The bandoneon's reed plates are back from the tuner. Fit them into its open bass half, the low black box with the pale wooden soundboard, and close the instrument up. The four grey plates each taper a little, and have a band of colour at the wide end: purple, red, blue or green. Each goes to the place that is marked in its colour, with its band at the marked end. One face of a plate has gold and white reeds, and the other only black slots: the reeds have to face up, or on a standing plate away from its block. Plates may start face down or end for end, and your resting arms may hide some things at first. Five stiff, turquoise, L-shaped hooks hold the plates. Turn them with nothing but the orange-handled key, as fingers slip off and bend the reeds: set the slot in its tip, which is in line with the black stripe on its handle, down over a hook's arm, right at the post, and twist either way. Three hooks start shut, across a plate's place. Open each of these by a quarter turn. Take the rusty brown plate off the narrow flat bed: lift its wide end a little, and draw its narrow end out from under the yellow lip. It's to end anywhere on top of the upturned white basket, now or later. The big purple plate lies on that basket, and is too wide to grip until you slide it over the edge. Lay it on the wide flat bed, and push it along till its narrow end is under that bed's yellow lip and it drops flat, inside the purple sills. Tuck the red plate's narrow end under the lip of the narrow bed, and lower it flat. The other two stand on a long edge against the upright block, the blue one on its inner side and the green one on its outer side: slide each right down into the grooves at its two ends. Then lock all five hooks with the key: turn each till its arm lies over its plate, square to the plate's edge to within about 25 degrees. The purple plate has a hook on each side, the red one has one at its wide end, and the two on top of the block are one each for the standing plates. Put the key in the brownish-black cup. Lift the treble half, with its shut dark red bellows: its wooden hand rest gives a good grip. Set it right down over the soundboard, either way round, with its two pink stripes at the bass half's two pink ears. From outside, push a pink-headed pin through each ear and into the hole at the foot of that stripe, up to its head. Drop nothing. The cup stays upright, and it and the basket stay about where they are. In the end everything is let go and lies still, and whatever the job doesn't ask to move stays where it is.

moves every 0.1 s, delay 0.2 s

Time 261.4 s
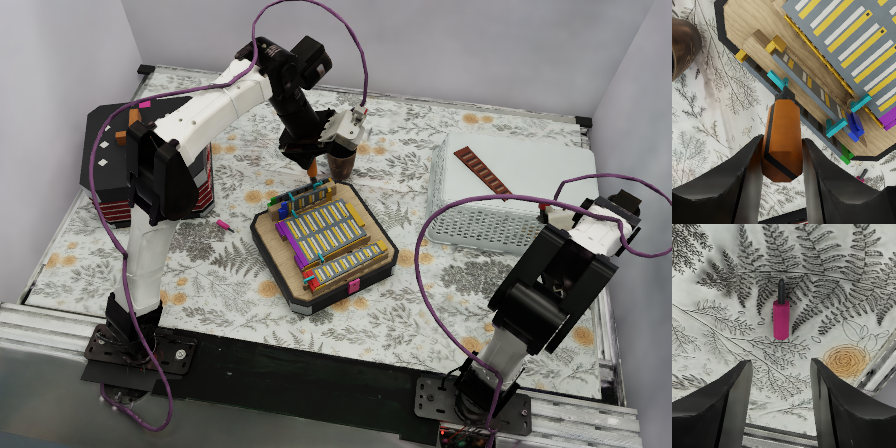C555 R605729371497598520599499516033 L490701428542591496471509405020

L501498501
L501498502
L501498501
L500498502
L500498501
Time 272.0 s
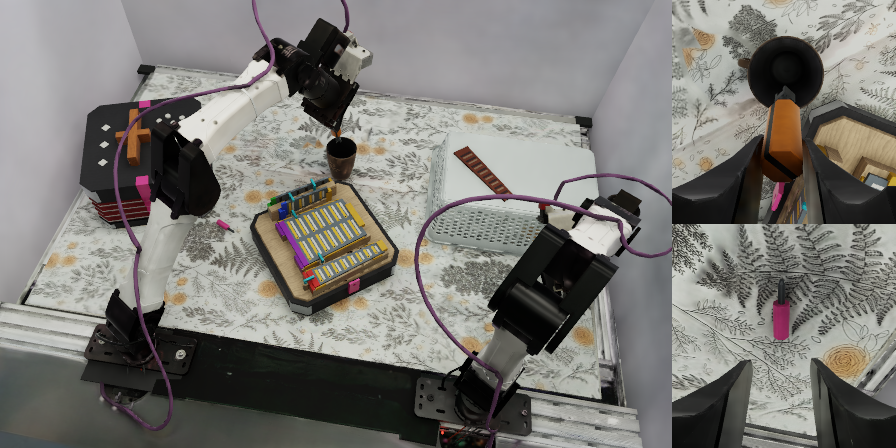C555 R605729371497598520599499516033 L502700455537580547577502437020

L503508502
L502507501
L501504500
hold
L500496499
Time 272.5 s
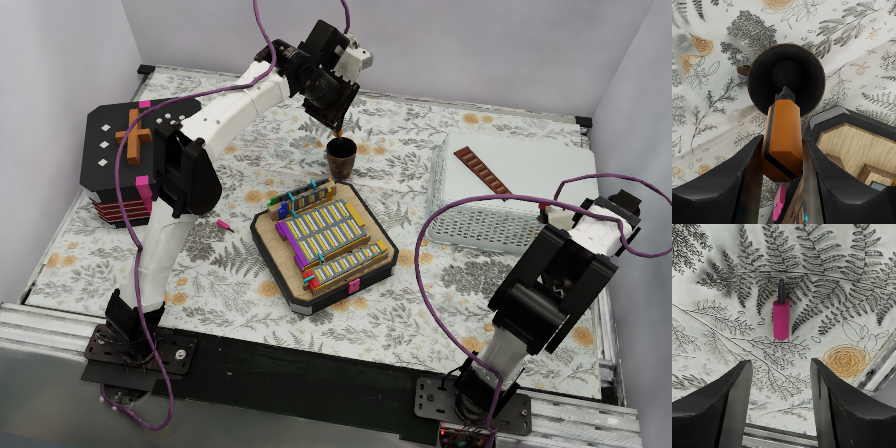C555 R605729371497598520599499516033 L503703455537581546577501436020

L500495499
L500495500
L500495500
L500496499
L500497499
L500498499
L499498499
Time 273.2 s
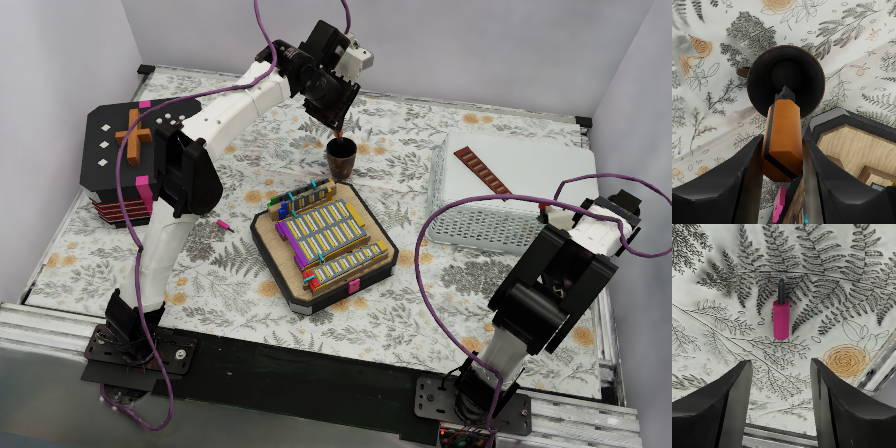C555 R605729371497598520599499516033 L503702456537580546577501436020

L499498499
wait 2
L499501500
L500503500
L501510502
L502516503
L503525505
L505529506
L507529508
L508526509
L507520508503500498490
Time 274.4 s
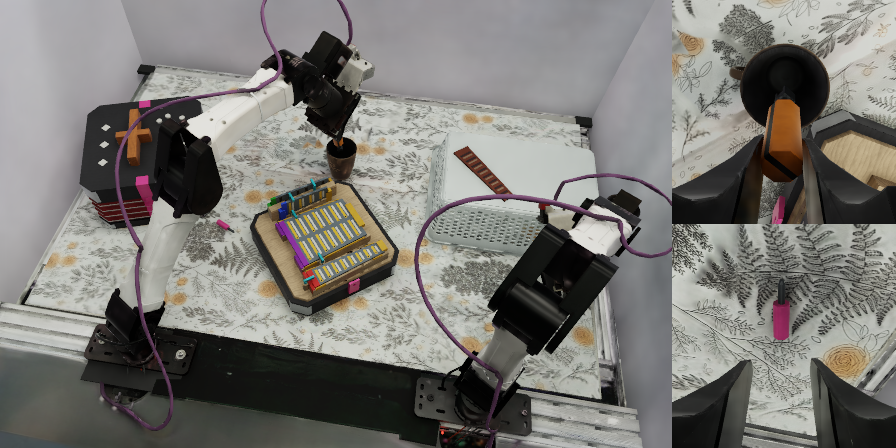C555 R605729371497598520599499516033 L503711456536582544577501436020

L507519508502500499490
L506518507
L505517507501500501490
L503522505498500502490
L502526504497500504490
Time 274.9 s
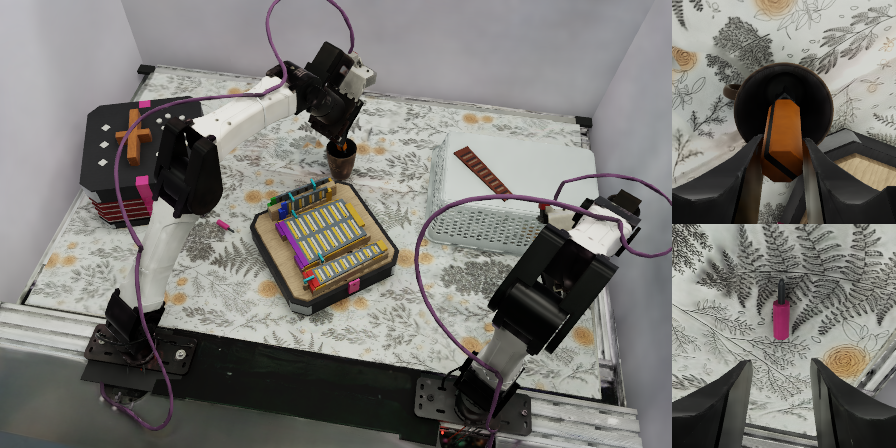C555 R605729371497598520599499516033 L506715458538580546577501436020

L501524504497499504490
L501520502497500504490
L500517502497500504490
L500515502497499504490
L499517501497500504490
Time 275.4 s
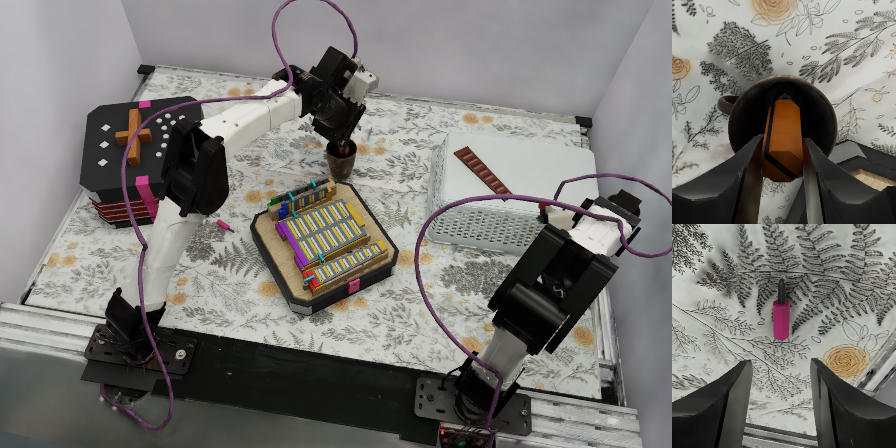C555 R605729371497598520599499516033 L507719460536582545577501436020

L497519500496499505490
L497518499496499504490
L498515500497499503490
L497514499498499503490
L497513499498500503490
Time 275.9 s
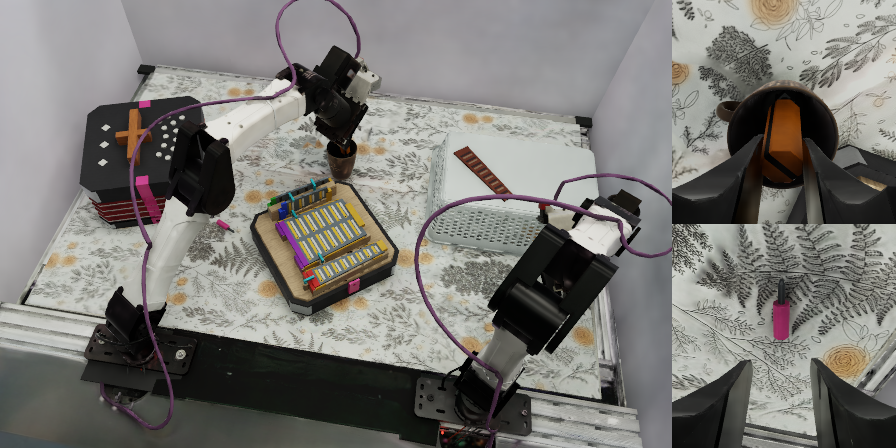C555 R605729371497598520599499516033 L507720460535583543577501436020

L497512499498500503490
L497513499498499503490
L498512499498500502490
L498509500
L498505500
L499502500
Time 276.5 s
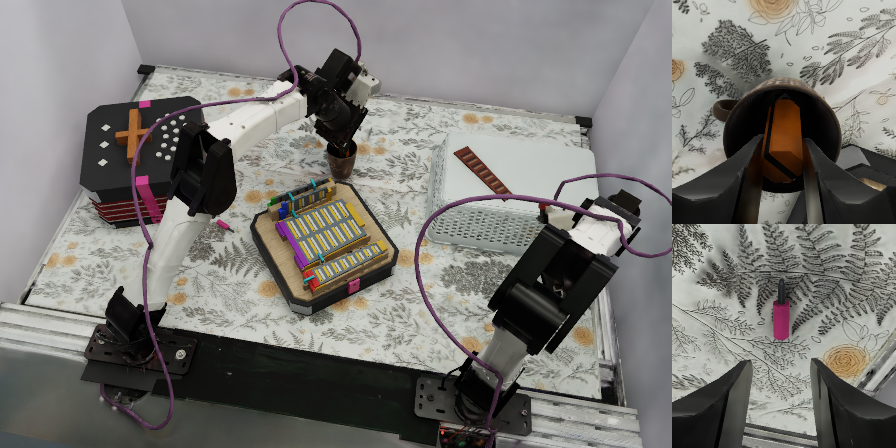C555 R605729371497598520599499516033 L507723460534584542577501436020

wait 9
L499501499500499501514
L499501499500499501508
L499501499500500501507
hold
hold
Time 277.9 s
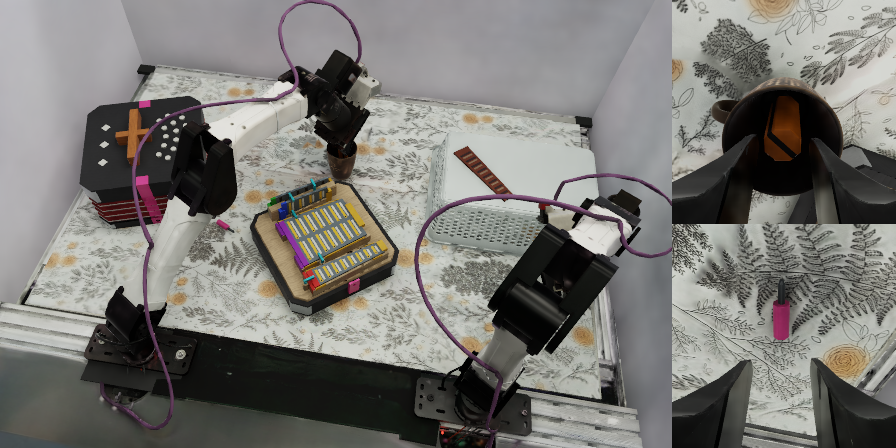C555 R605729371497598520599499516033 L507723460534584542577501436028

hold
hold
hold
hold
hold
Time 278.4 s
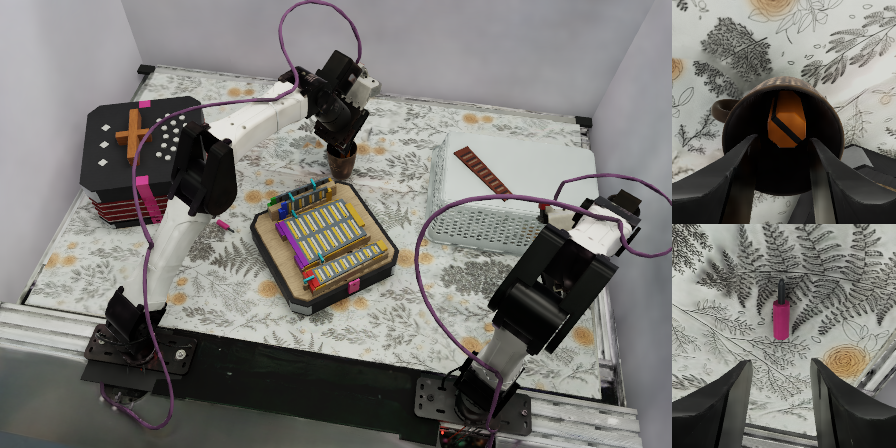C555 R605729371497598520599499516033 L506724460533585542577502436028

hold
L500497499501500499500
L499493499502500498500
L498483498504500496500
L499465499507500493500
L498445499509500492500
L497431499509501491500
L485429494508506494500
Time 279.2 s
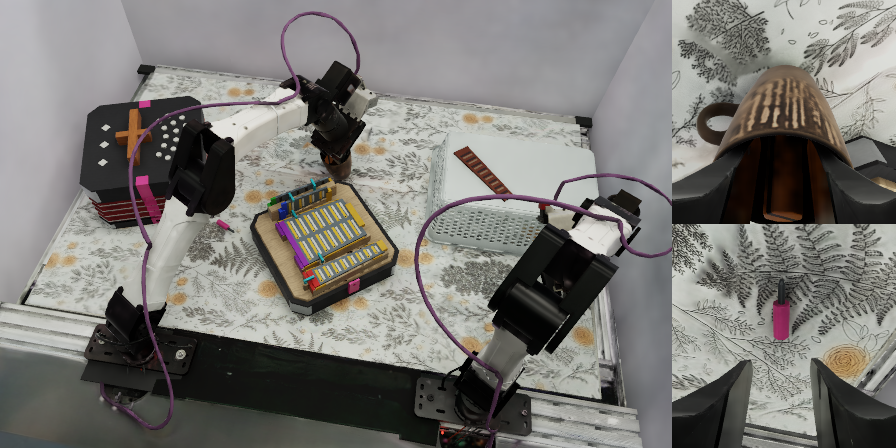C555 R605729371497598520599499516033 L504726457531586540577502436027

L471435485504511499500
R500501500 L449442480501516503500
R500502500 L435448477499518505500
R499512501 L423455478498521506504
R499522502 L420457479497523505500
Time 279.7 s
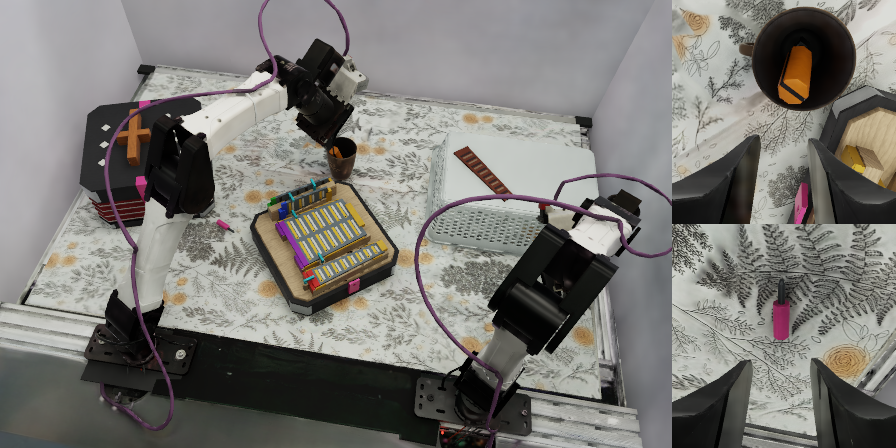C555 R605729371497598520599499516033 L492711453533586539570506429027

R499532502 L420459480497526503507
R500538502 L420462479497528501500
R502531504 L423466475498531498506
R503524506 L427468473498534496500
R504515507503500498500 L429468475502535492506
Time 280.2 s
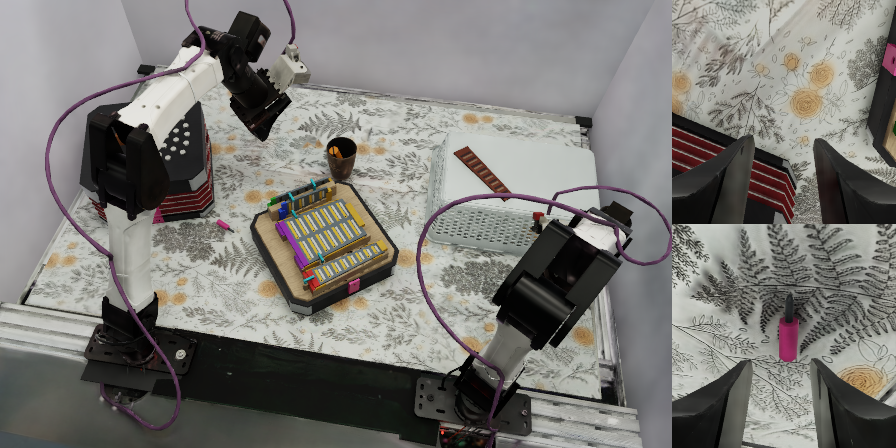C555 R603738370495598518599502516033 L457700450532590528552508415035

R503511506 L430469478504534488500
R501508504 L432472486508528486500
R500506502 L434475492511523484500
R499505501 L449480501513518485500
R498505501 L461483507513514486500
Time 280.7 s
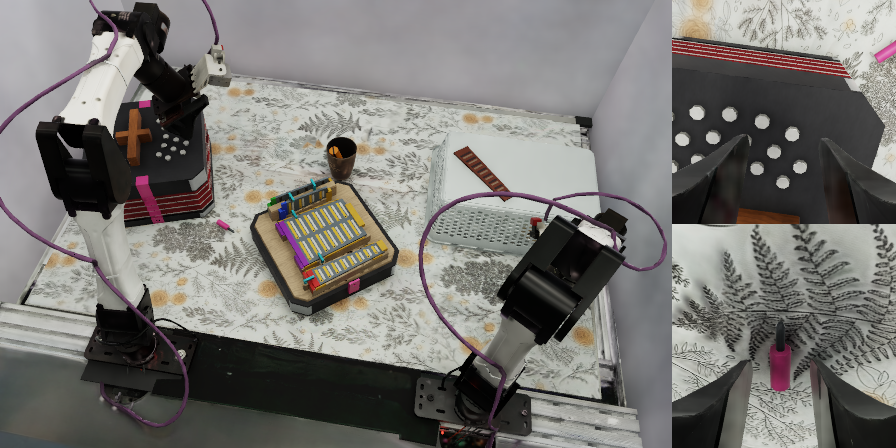C555 R605741371498598520599499516033 L423696447543588518528505404041

R498504500 L477492512510510488500
R498503501 L486501516506507489500
R499501501 L495506514503506490500
L499503512503505490500
L504495506503504491500
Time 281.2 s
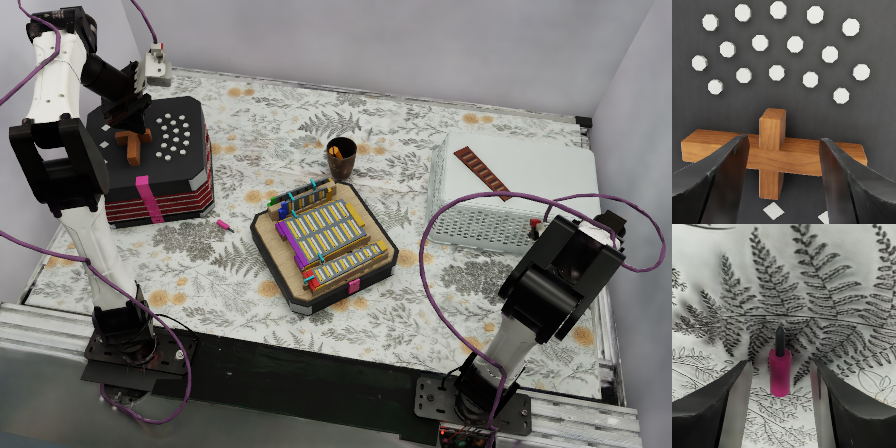C555 R605742371497598520599499516033 L406698452551583522520513403041

L507489503503502492500
L510487501503501493500
L511489500502501493500
L510489499501501493500
L510489499501501493500
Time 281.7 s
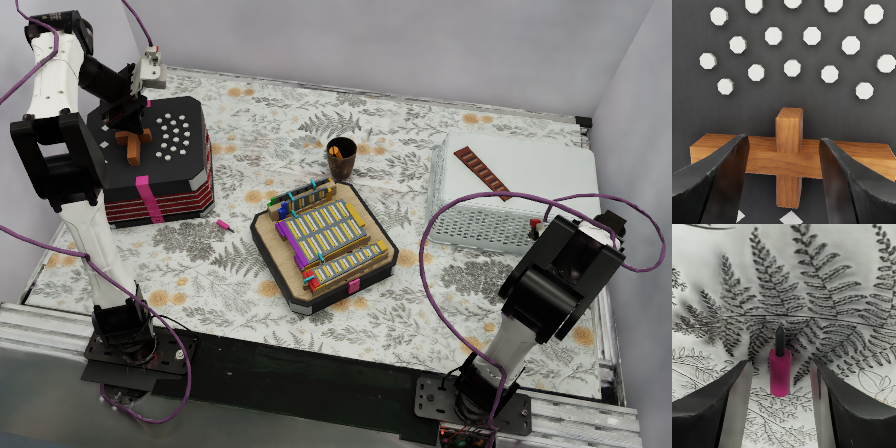C555 R605742371497598520599499516033 L405699453553582522519514403041

L509490499501501494500
L507494499500500495500
L505498499499500497500
L502500500
hold
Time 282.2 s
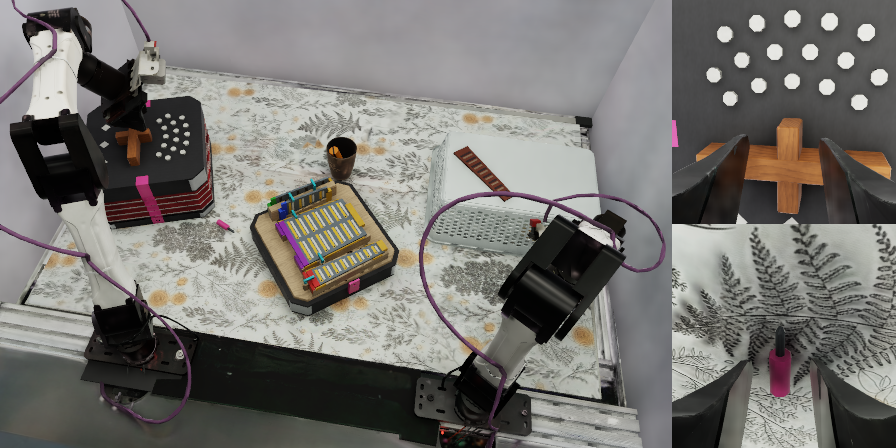C555 R605742371497598520599499516033 L407696453557579523518515403041

hold
hold
hold
hold
hold
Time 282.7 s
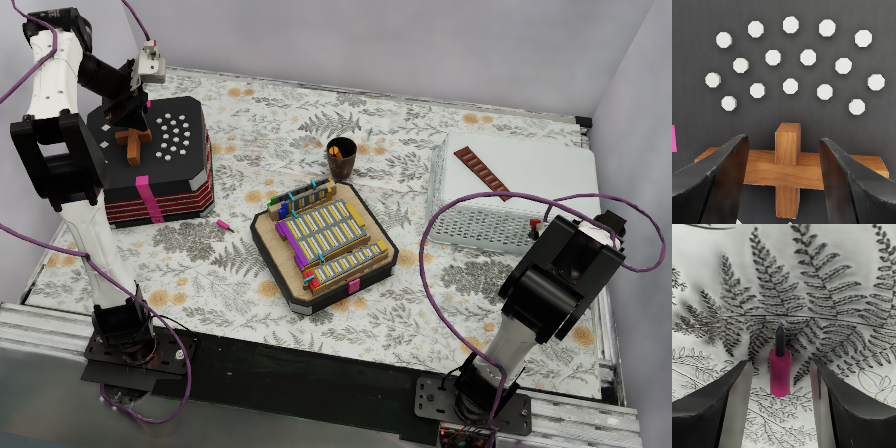C555 R605742371497598520599499516033 L408696453558578522518514403041

R499500501500500500466
R499500501500499500466
R498501500499499501478
R497501498499500501490
R498500498499500501490
R498501497499500501490
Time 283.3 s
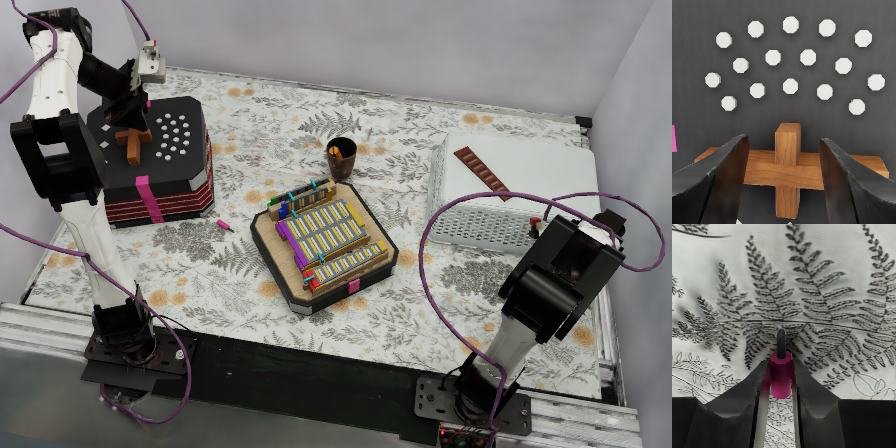C555 R605742372498598521599498516011 L408696453558578522518514403041

R498501497
R498501498
R498500498
R498501498
R498501498
R498500498
R498500498
R499500499
R499500499
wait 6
R499497499
R499493499
R492483498497504502490
R485472497496508503490
R472466503495516502490
R465461511495523498490
R455461518497525494490
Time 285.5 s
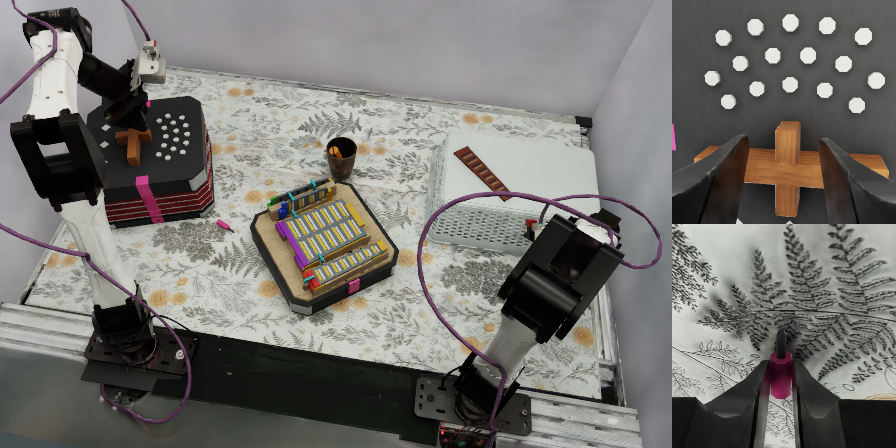C555 R598740370491599514599507512011 L407696453557579522519514403041

R450464520498525492490
R447470518500525491490
R447473516502525490490
R447478513505526490490
R447482511508527490490
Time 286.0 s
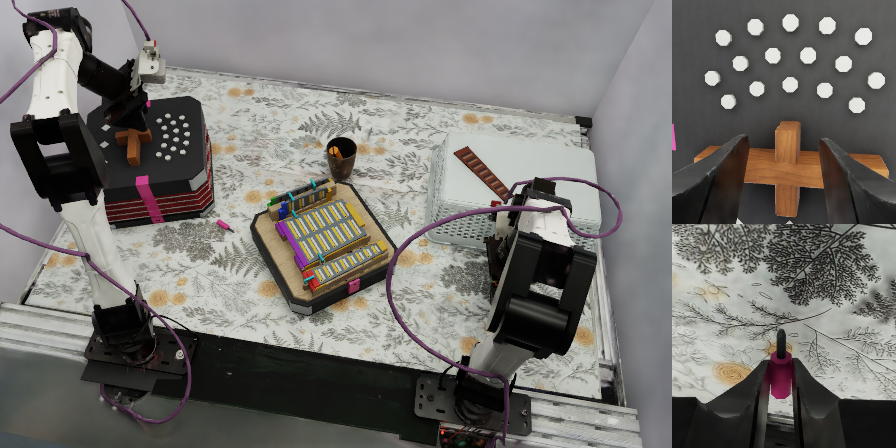C555 R570731374495600506600506493011 L407696453557579522519514403041

R448488505510525491490
R448494499511523492490
R454500494511520493490
R459502494512518494490
R468502497513516496490
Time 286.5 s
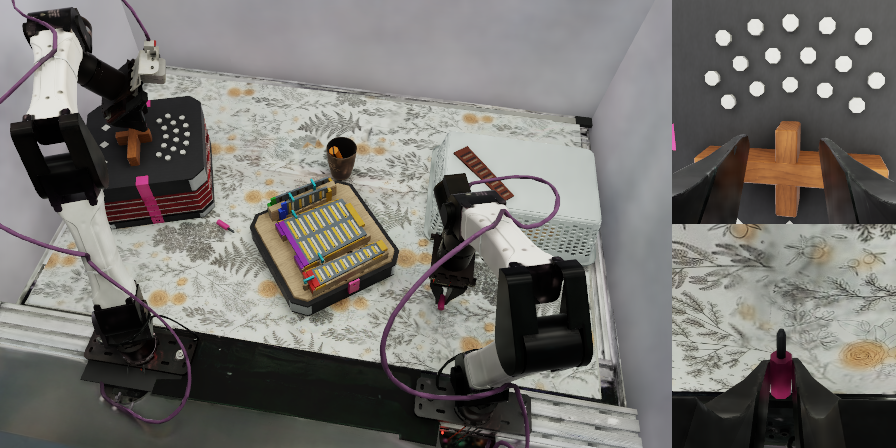C555 R547730369501600507598500480011 L407696453557579522519514403041

R474502501514515497490
R479501507515512499490
R480501512517508500490
R487505513515506500490
R492510513513504499490
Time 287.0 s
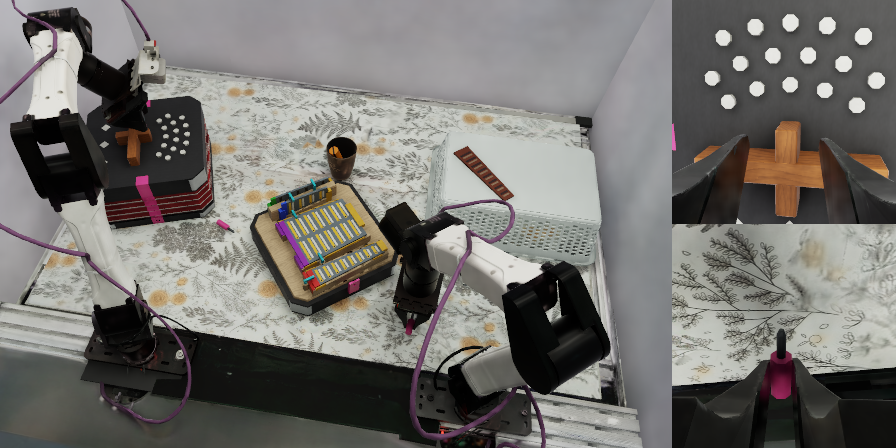C555 R535735359506600508596497472011 L407696453557579522519514403041

R497513516512504499490
R499514519512503499490
R498512523512503500490
R498509524512502500490
R497504525512502500490
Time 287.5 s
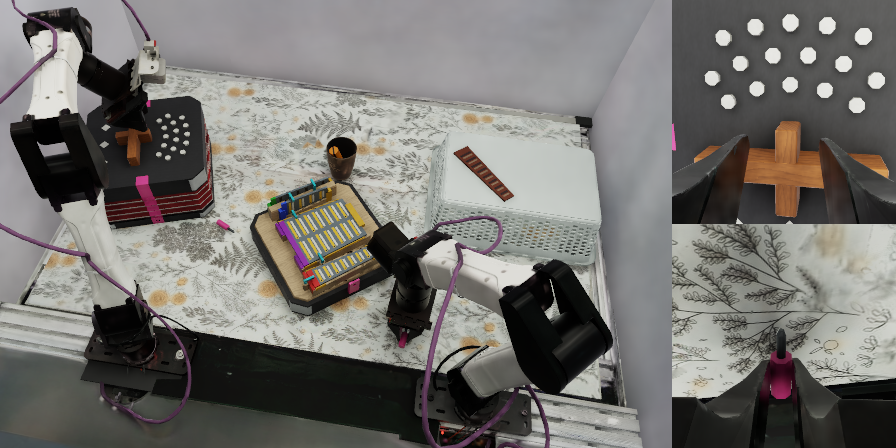C555 R535742357507599508595496470011 L407696453557579522519514403041

R497500525512501500490
R498499524512501500490
R498499524512501500490
R498499524512501500490
R498499524512501500490
R498499524512501500490
R498499524512501500490
R498499524512501500490
R498499524512501500490
R498499524512501500490
R498499524512501500490
R498499524512501500490
R498499524512501500490
R498499524512501500490
R500500500500500500490
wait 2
R499500502
R500500502501500500507
R499500502
R499499502501500500514
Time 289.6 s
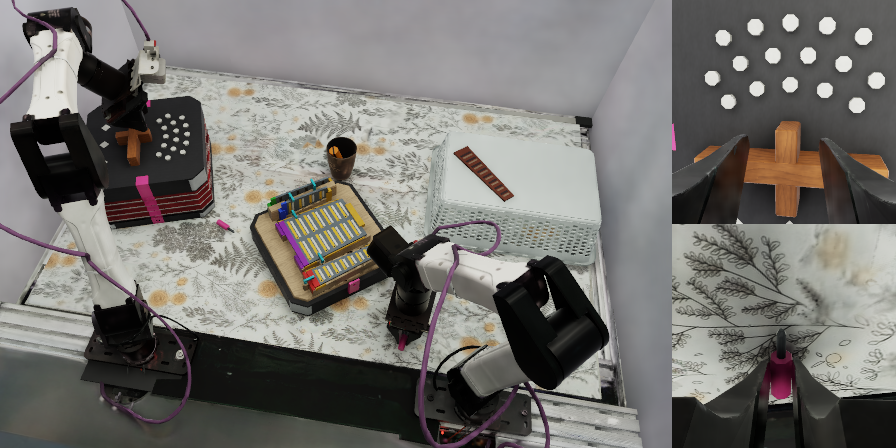C555 R535742357507599509595496470011 L407696453557579522519514403041

R499499502501500500512
R499495502501500500515
R498491503501500501506
R500479504
R502468506
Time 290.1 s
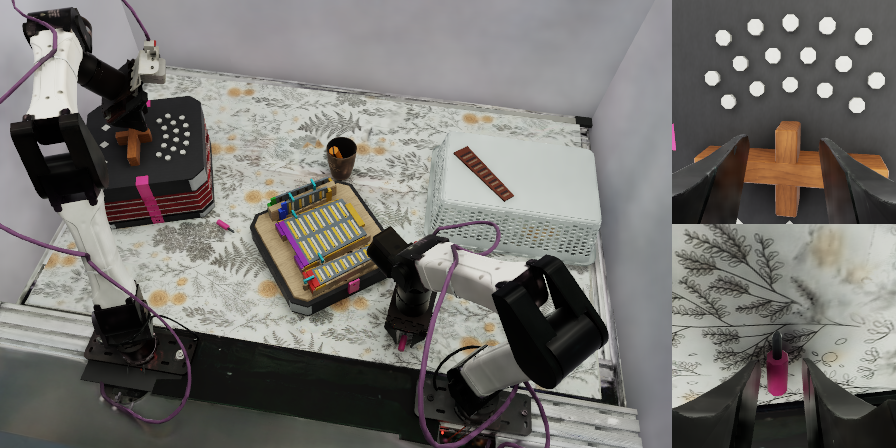C555 R535743356508599507595495470027 L407696453557579522519514403041

R507458515502497502500
R512453524504495503500
R525448537506498503500
R534445545508501503500
R544439548512503503500
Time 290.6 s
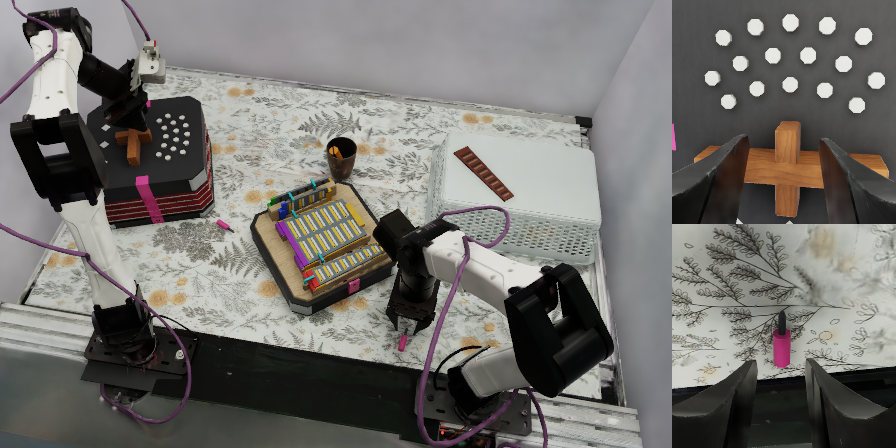C555 R538730364505599510595499468028 L407696453557579522519514403041

R550436547514503502500
R556437537514502499500 L500508500498500499500
R560436529514501497500 L500515501496500499500
R564437519514501494500 L501525502493500498500
R568436512514502493500 L502534501490501497500
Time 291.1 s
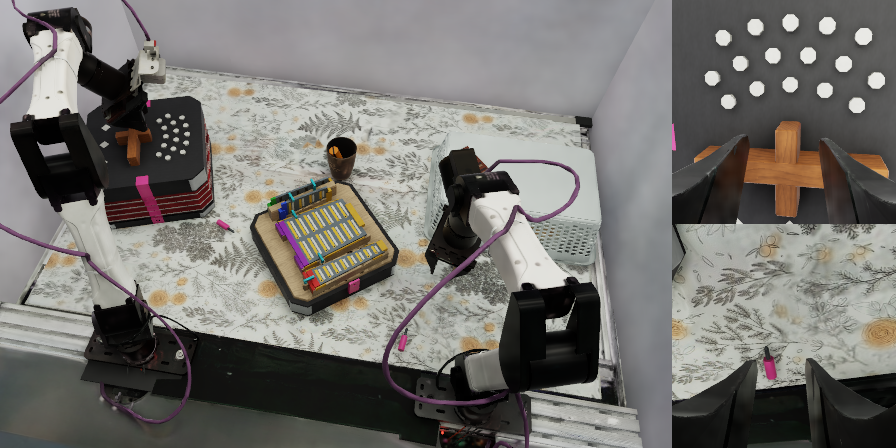C555 R558709382505597525590507456028 L407697453558579522519513403041

R569436503513503490500 L502532500491501498500
R570436496513504489500 L502527498492500498500
R563440489511504488500 L502517497495500499500
R558445484510504487500 L502511496
R549451482508504488500 L501509496
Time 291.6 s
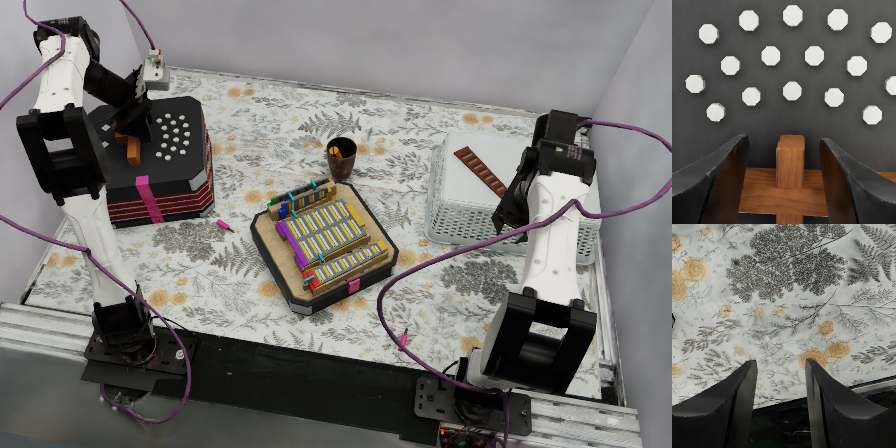C555 R583690384517591537584506446028 L407705455559579516519506402041

R543455481508505488500 L501509495497500499500
R535460482507504489500 L501507496
R530465484506504490500 L501507495
R521471487505502491500 L502507495
R516475490504500492500 L501506496
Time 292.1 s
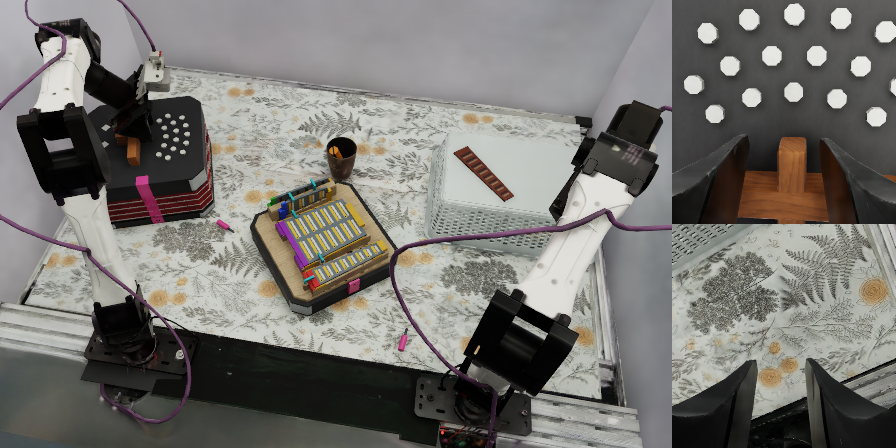C555 R600676377531586541578502437028 L407706455559579516519506402041

R510481495503499494500 L501502498
R507483497503498495500
R505484499504499495500
R505486500504499495500
R505486500504499495500
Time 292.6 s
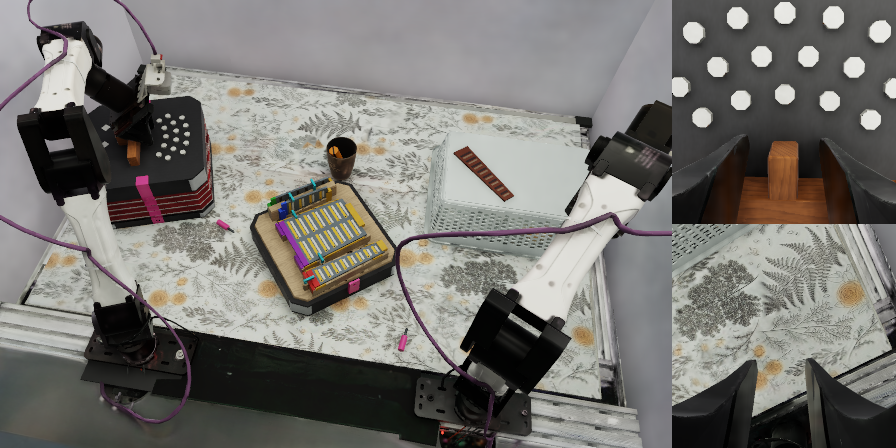C555 R602674375533585541578500437028 L407708454559579514519504402041

R505486500504499495500
R505486500504500495500
R504488500503500496500
R502492500502500497500
R501495500
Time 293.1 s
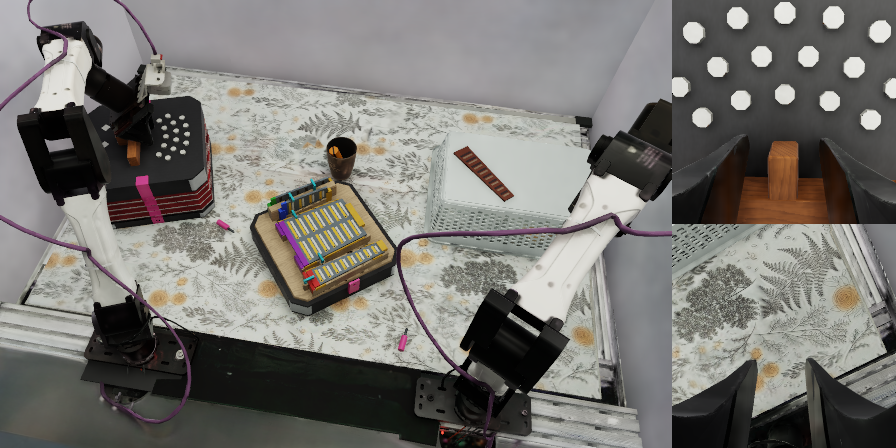C555 R603672375535583543578499438028 L407708454559579514519504402041

R500498500
hold
hold
hold
R502501501
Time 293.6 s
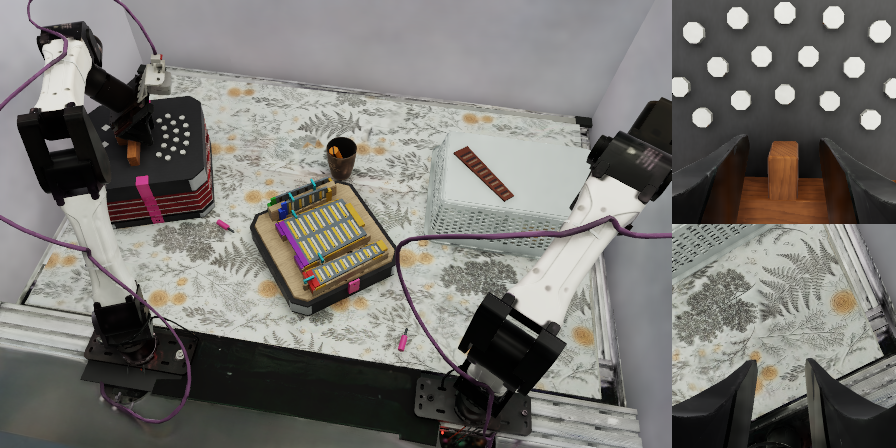C555 R603670375536582544578499438028 L407708454559579514519504402041

hold
hold
hold
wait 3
L500500500500500500460
L500500500500500500460
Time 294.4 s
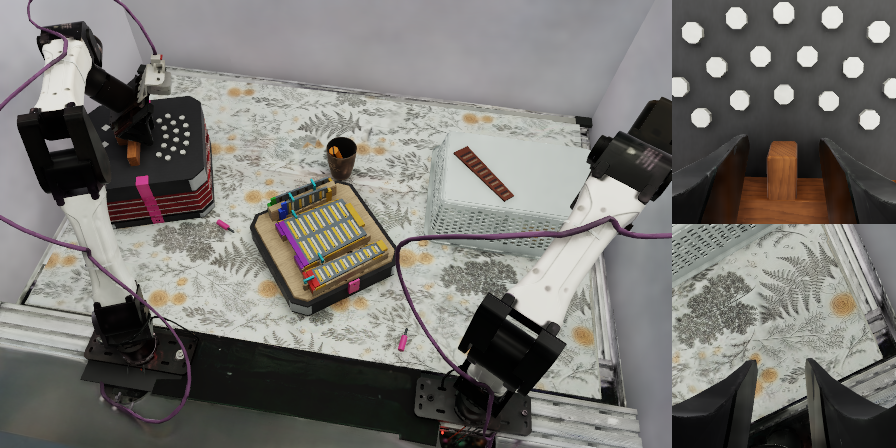C555 R603670375536582545578499438028 L407708454559579514519504402041

L500500500500500500472
L500500500500500500484
L500500500500500500484
L500500500500500500484
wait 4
L500498500
L500496500
L500487499503500500490
L500478498505500501490
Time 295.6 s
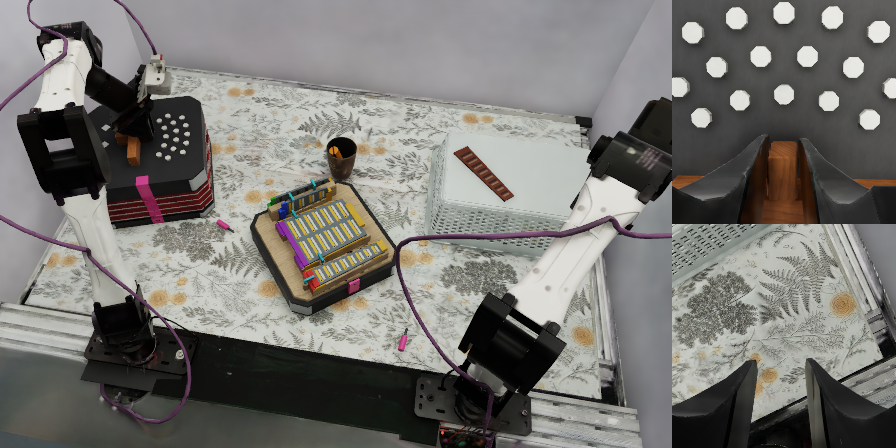C555 R603670375536582544578499438028 L407708454559579514519503402016

L503468494507499502490
L507458489508497504490
L515451476506495505490
L524446463502494507490
L535446452500494508490
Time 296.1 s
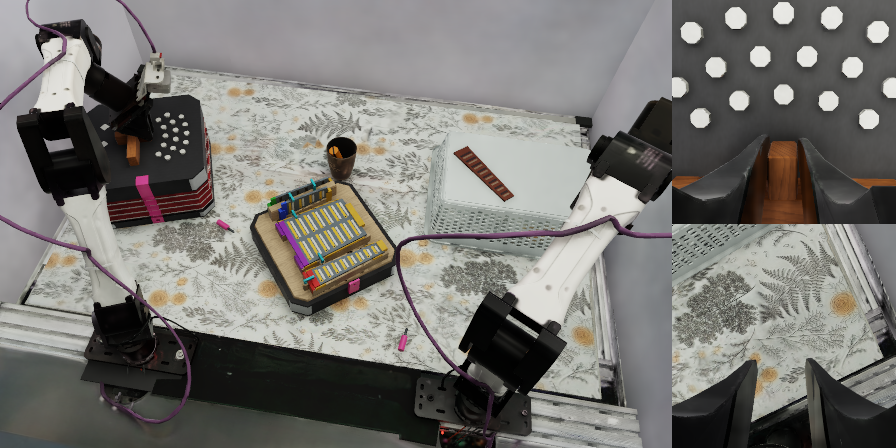C555 R603671375536582544578499438028 L409701451558580517522505402016

L541450447498494508490
L540453446499492508490
L537452448501491508490
L535449453505488508490
L534448456507487507490
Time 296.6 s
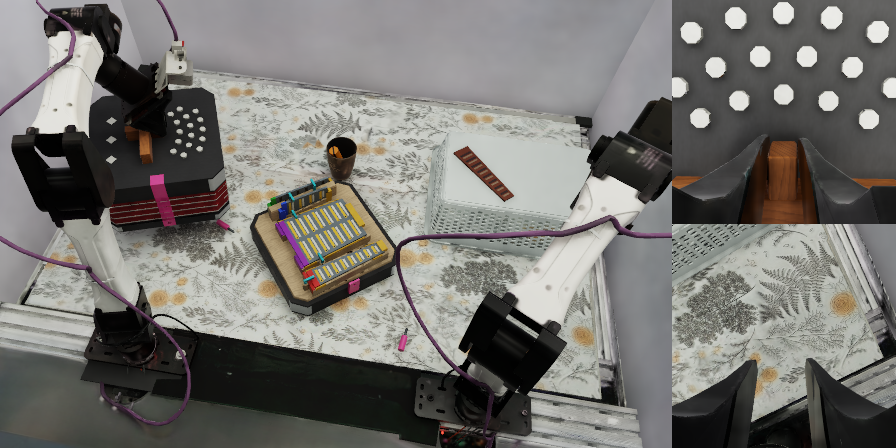C555 R603671375536582544578499438028 L425685435553583516524504403016

L535449461508484505490
L535448465509481503490
L541454470508480500490
L548460472507480497490
L557475479505482495490
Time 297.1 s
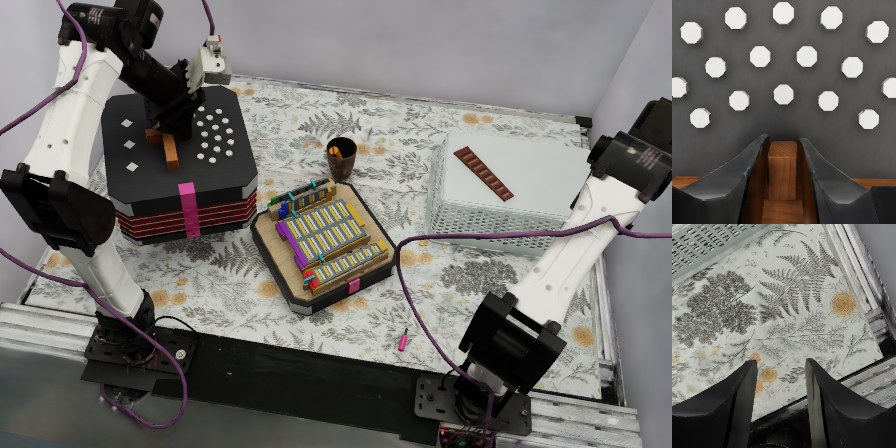C555 R603671375536582544578499438028 L445668417546585524533508406016

L564485488504484494490
L568493501506484492490
L573499513507485491490
L574504520507486490490
L574507522507487489490
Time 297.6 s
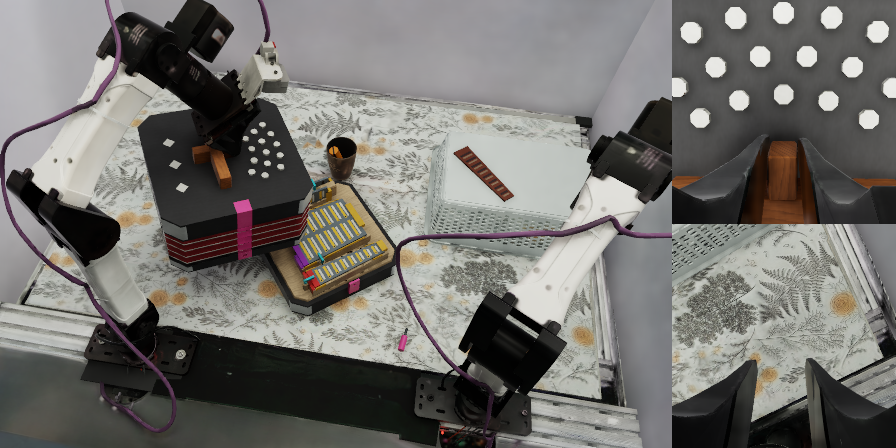C555 R603671375536582544578499438028 L470668406546586523540503408016

L567506518508489490490
L561505513508492490490
L555500512508493490490
L551497513509493489490
L542498513508493490490
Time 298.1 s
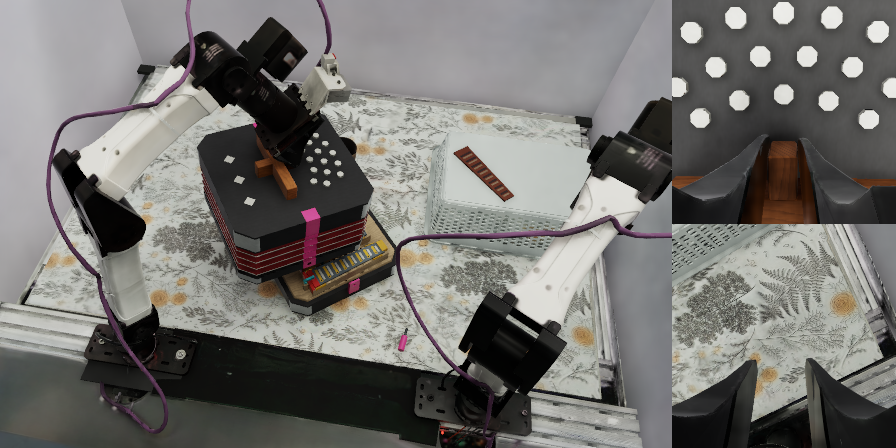C555 R603671375536582544578499438028 L491675406548585523545499410016

L536498511509494491490
L526499511509495491490
L519502511508495493490
L514498512508496493490
L511489513509496493490
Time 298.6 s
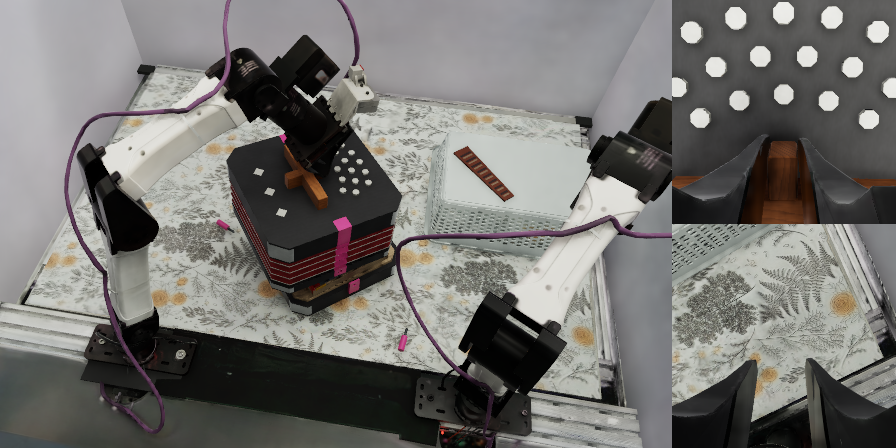C555 R603671375536582544578499438028 L499681406549584524546498411016

L508488511508496493490
L506487510508496494490
L506487510507496494490
L506487509507496494490
L506487509507497494490
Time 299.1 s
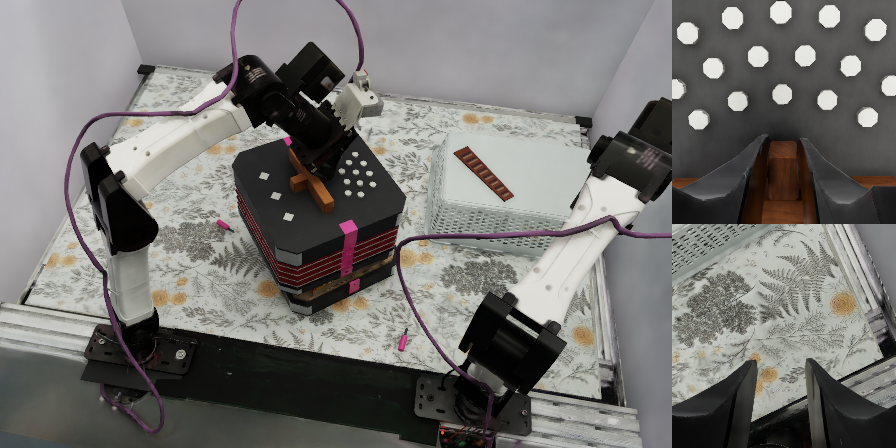C555 R603671375536582544578499438028 L500681407550583526548499412016

L505487507506498494490
L505484505506499494490
L504484503505500494490
L503487501503501496490
L502494500
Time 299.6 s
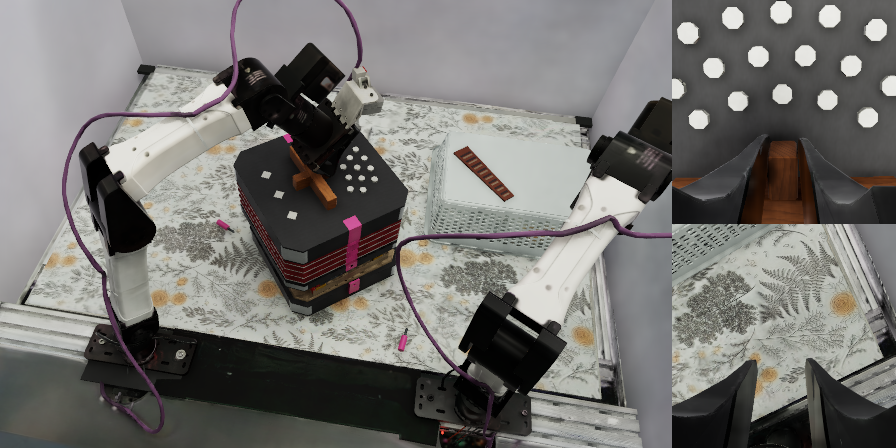C555 R603671375536582544578499438028 L501680409551580531550502413016

L502501500
L502502500
L502502500
L502502500
L502503500
L501504500
